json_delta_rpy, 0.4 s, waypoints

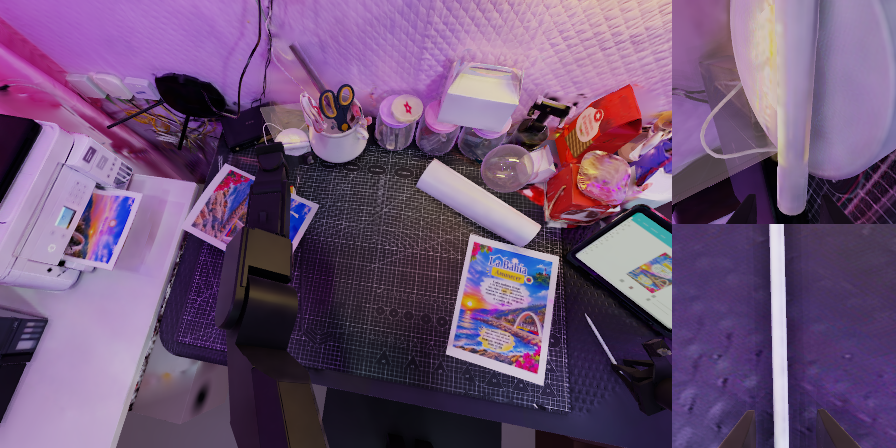R 254 -358 20, 37 20 -91, 47 -88 0, 25. L 659 492 67, 74 34 -58, -57 -13 -81, 27. Camera 232 195 828, 30 12 -94, 15 -99 -8

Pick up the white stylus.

{"right": {"position": {"x": -0.2, "y": 0.1, "z": 0.1}}, "left": {"position": {"x": 3.3, "y": 7.4, "z": -6.0}, "rotation": {"roll": 0.0, "pitch": -0.8, "yaw": -0.7}}}
